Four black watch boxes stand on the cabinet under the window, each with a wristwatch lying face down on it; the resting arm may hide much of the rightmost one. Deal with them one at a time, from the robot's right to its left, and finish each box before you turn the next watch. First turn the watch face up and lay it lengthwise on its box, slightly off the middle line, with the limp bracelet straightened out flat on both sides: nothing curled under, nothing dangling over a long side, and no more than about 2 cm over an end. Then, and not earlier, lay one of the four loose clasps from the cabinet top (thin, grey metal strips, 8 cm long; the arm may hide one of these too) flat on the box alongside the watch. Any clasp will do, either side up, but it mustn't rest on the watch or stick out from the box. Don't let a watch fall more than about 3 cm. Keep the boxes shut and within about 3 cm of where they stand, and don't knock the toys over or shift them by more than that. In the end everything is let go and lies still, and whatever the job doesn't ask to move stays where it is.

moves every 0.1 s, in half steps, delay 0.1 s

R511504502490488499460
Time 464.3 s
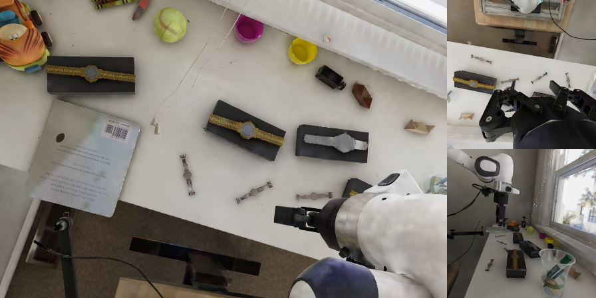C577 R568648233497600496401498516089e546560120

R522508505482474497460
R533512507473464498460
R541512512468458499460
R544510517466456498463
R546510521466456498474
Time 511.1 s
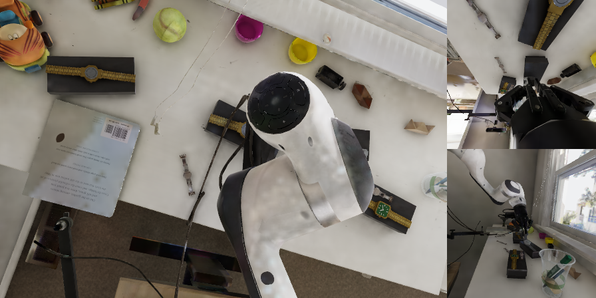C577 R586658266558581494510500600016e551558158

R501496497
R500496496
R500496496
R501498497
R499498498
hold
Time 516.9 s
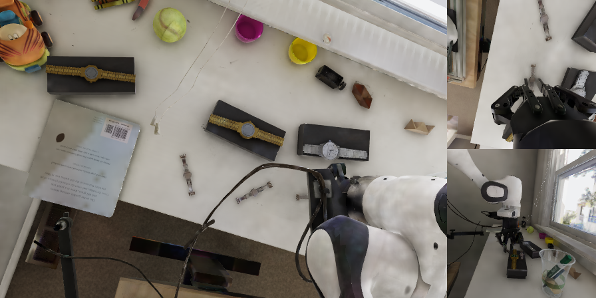C577 R590676240500600500496500600032e558557138

hold
hold
hold
hold
hold
R503470508500504500522
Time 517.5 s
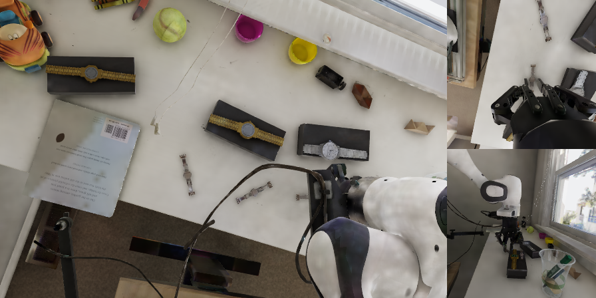C577 R589676240500600500496500600032e558557137

R503438517500506500522
R506414543500510500520
R508398566497514499510
R510420586496516498500
R510448595494516499500
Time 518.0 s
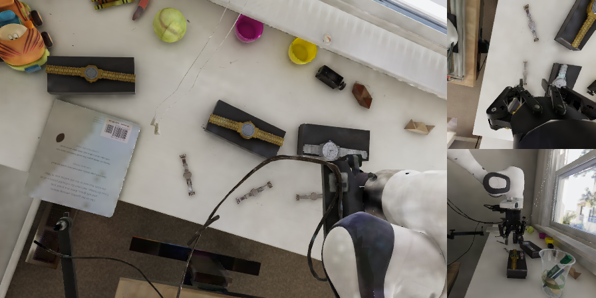C577 R591665245499600503498497600055e558557136

R511478592492516498500
R510508583489514498500
R511524574487514499500
R509530563489512498500
R507524548490510499500
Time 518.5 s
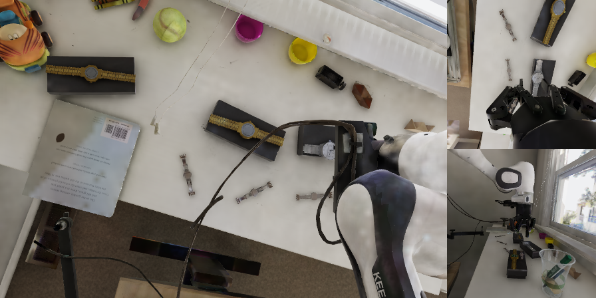C577 R592660258499600504504496600055e558557146

R503526534492508498500
R501526523494506499500
R499526517494506499500
R499520517496506498500
R499522517496506498500
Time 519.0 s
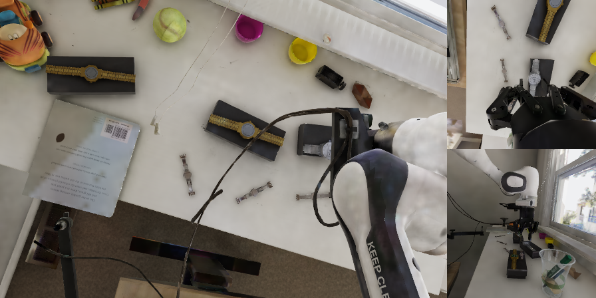C577 R593663261499600501505499600055e558557152

R499524517498506497500
R499524517499506498500
R499526517499506498500
R498526515499506498500
R499524513
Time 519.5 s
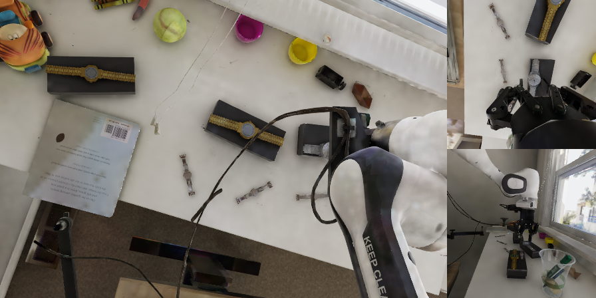C577 R593665262499600501505499600055e558558154

R498520511
R498516511
R498514511
R498514511
R498514511
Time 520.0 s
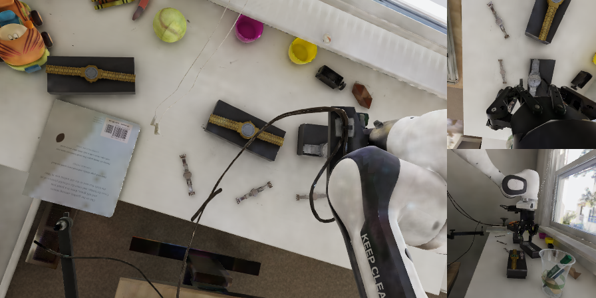C577 R593666262499600501506499600055e558558155

R499514510
R500510507
R502504506
R505500504
R506496501
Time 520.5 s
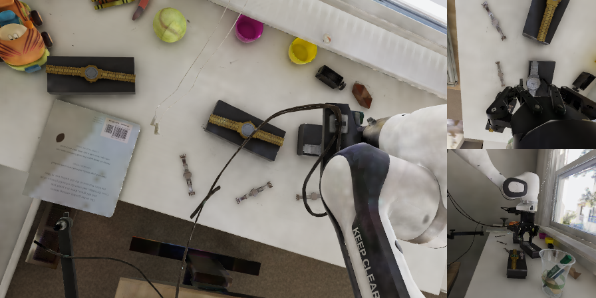C577 R592669263500600501508500600055e558558156

R506494501
R503496501
hold
hold
R496500498498498501460
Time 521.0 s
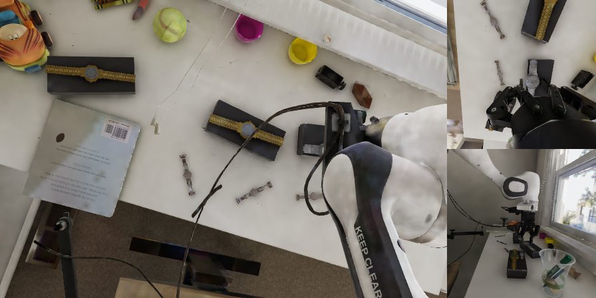C577 R593668264500600501508499600055e558558157

R496500498498498501460
R496496498498498501460
R498492497498498501460
R499492503498500501462
R503492508498500501462
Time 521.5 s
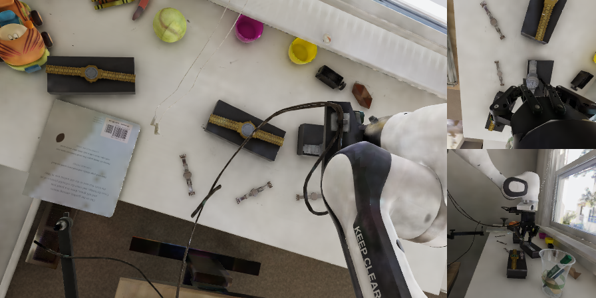C577 R593668264500600501508499600039e558558157

R502494511498502501462
R502498506
R499504503
hold
hold
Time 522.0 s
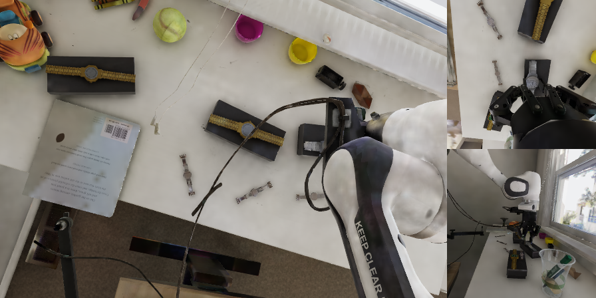C577 R593668265500600501508499600039e558558158

hold
hold
R499498498498500501514
R499498498497500499512
R499498498497500499512
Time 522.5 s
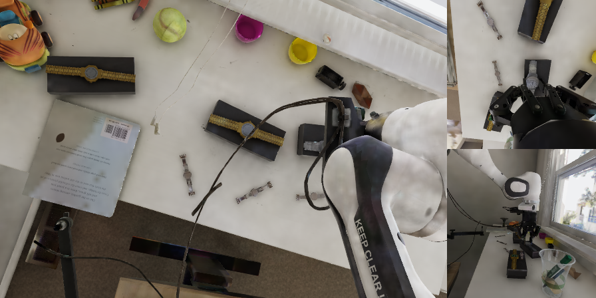C577 R593668265500600501509499600042e558558158

R500498500498500501506
hold
hold
hold
hold
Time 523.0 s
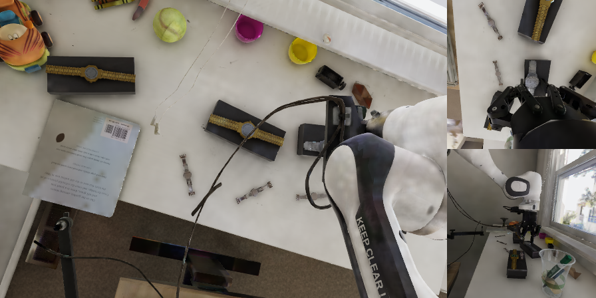C577 R593668265500600500509500600051e558558159

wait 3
R502470499
R502440499
R502444499
R500456496
R497476492
R496490490
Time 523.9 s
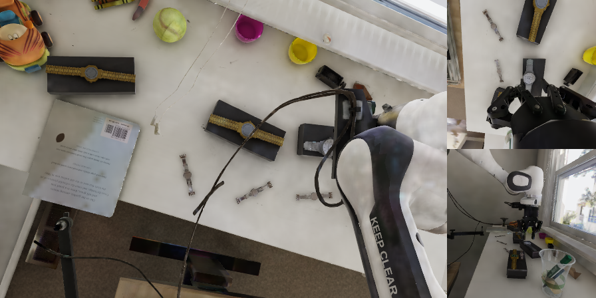C577 R593661266499600500509500600051e558558158

R496494490
R497496492
R497494492
R497496492
R497498492
R498500494
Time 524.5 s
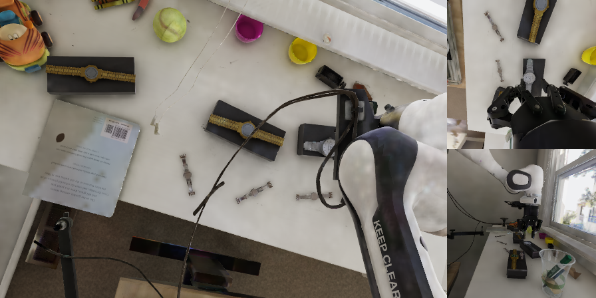C577 R593660266499600500509500600051e558558157

R498502494
R502502496
hold
R506502501
R504502502
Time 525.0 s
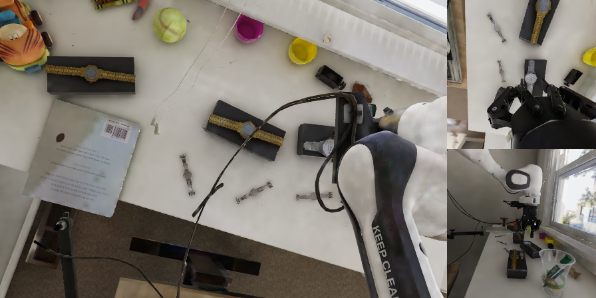C577 R593660265499600500508500600051e558558156

R504500502
R502500503
R502500503
R502500503
R502500503
R500500504
R500500504
R500500504
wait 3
R498494478500498500482
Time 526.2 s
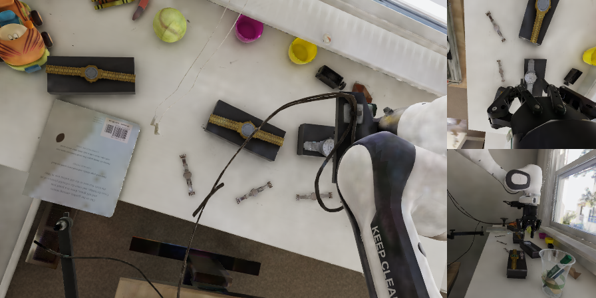C577 R593660265499600500509500600051e558558155

R493486452499494498482
R488494425500490500484
R481502403500488500495
R479508402501488502500
R479524402501484502500
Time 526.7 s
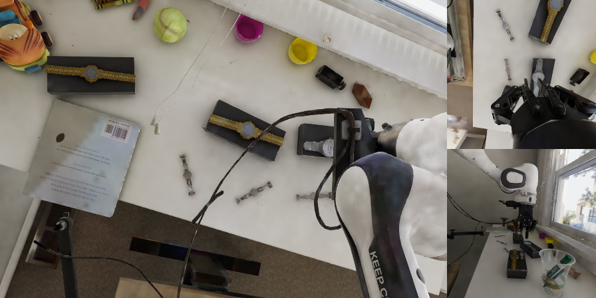C577 R593660257501600499506501600032e558557149

R479534411504482502500
R482540419504482502500
R487546438504484502500
R488544455504488502500
R491540468502490503500
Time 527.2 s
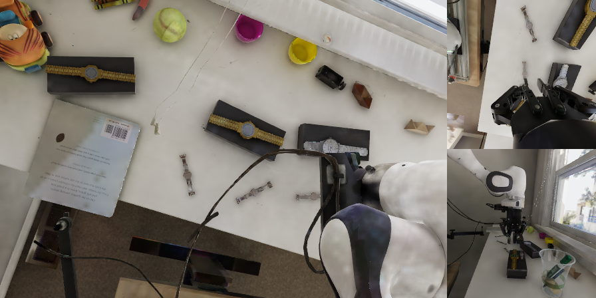C577 R590667244501600499500501600032e557557137

R495534477501490502500
R499522484501490502500
R501518490501492502500
R503516493501494502500
R504518495501494502500
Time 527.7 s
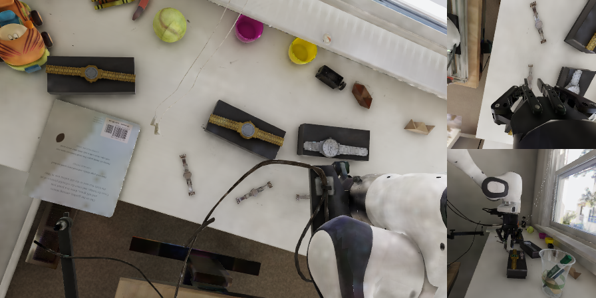C577 R589672241501600499498501600032e557557136

R504516495501494502500
R505518497501494502500
R505522497501494502500
R506518498501494502500
R506514498499494503500
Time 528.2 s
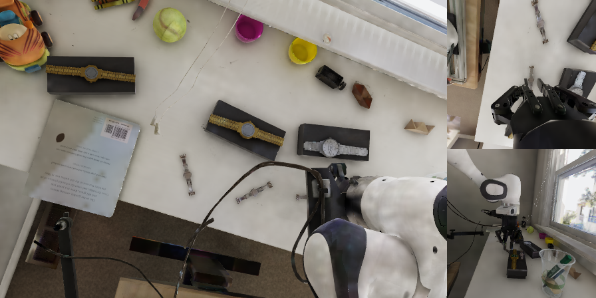C577 R588674240501600500498500600032e557557136

R507510500499494503500
R507508500499494503500
R506506501
R506506501
R506506501
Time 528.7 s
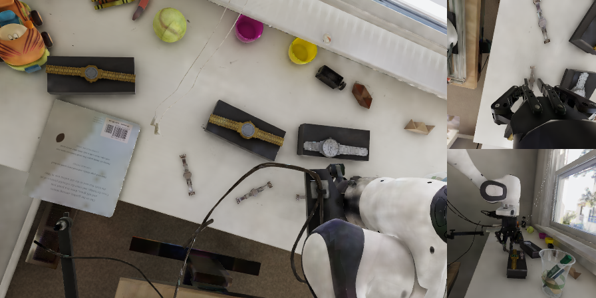C577 R588675240501600500497500600032e557557137

R504504502
hold
R498500504
R496498505
R494496506
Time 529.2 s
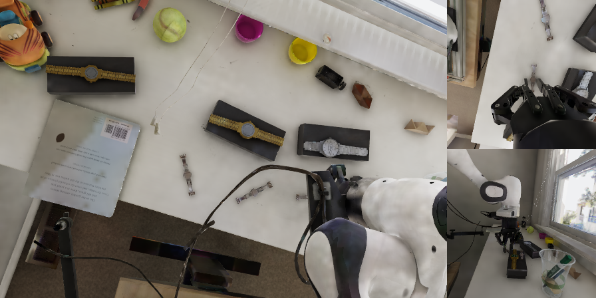C577 R590676240500600500495500600032e557557138

R493496504
R495498503
R497498502
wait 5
R499506498
R499512498
R499514498
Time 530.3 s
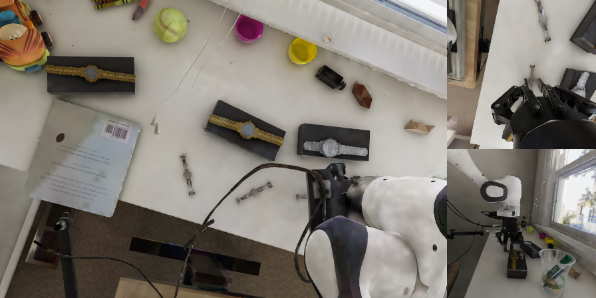C577 R589676240500600500496500600032e557557138

R499512498
R500508500502500499468
R500508500502500499468
R499508498502500499470
R499508498500500500481
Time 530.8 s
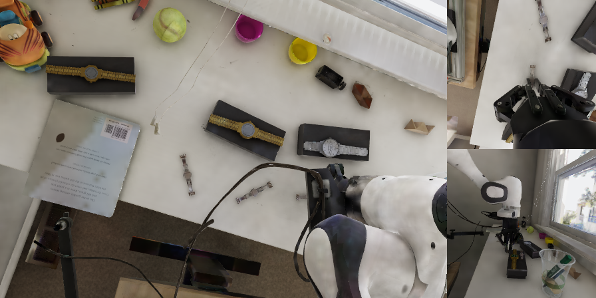C577 R589677241500600500496500600016e557557139

R499508498500500500488
R499508498500500500488
R499508498500500500488
R499508498
R499508498
R499508498
R499508498
R504478507
R510446515500502500490
R520414535500506500490
R529388553500510500490
R536396567498512501490
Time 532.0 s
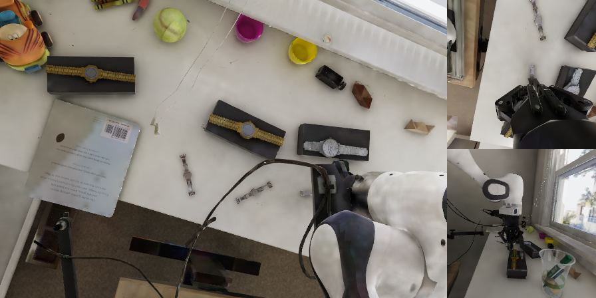C577 R591672243500600501496499600013e557557139

R540416574497512499490
R539442570494512499490
R543470575493512500490
R547488579493512500490
R546494577493512500490
